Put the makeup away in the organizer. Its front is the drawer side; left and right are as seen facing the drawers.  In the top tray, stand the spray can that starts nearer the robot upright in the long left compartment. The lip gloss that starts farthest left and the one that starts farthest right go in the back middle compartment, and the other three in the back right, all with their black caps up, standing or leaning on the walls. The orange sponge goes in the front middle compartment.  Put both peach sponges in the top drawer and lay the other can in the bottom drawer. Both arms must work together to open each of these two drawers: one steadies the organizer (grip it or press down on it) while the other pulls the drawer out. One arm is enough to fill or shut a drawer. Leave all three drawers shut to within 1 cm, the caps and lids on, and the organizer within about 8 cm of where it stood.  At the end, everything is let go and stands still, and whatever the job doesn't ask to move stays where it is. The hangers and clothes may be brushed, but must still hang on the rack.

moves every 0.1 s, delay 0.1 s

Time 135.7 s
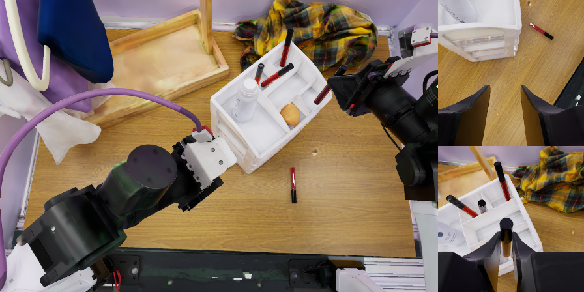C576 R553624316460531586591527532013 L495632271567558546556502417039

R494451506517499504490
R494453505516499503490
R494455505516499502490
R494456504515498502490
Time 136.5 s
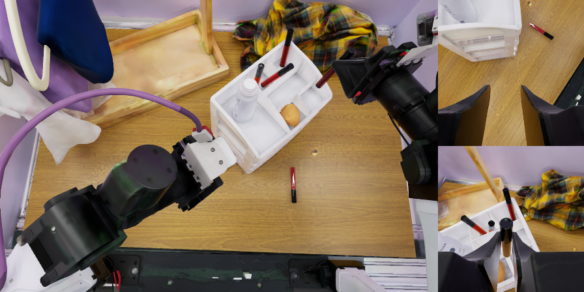C576 R551614318459519589590526536013 L495632271567558546556502417039

R500493499
R501496498
R501498498
hold
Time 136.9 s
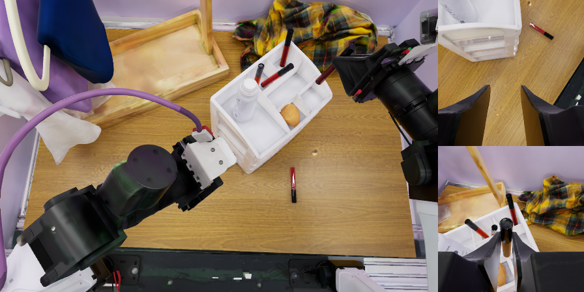C576 R551612318458517589589525537013 L495632271567558546556502417039

hold
R501502500
R501503501
R501503501
R501502501
R501502501
R501502501
R500503501
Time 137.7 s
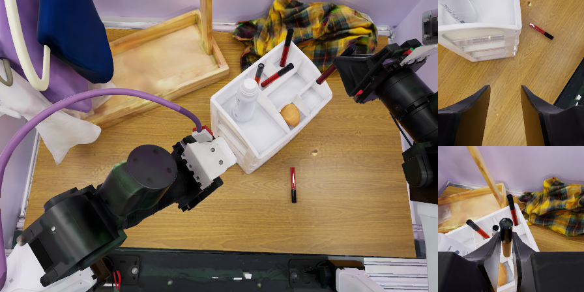C576 R551611317458516589589525537013 L495632271567558546556502417039

R500503500
R500504500
R502508504497503497490
R502512507495505493490
R497514516493506487490
R490516524490507482490
R481516533489507480490
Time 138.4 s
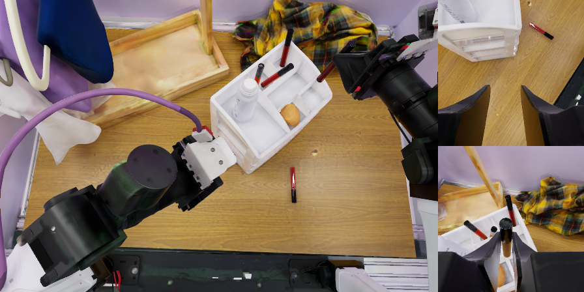C576 R549610321461521590592519535013 L495632271567558546556502417039

R477517536489508479490
R473518535490507480490
R471518531491507481490
R473513529496506486490
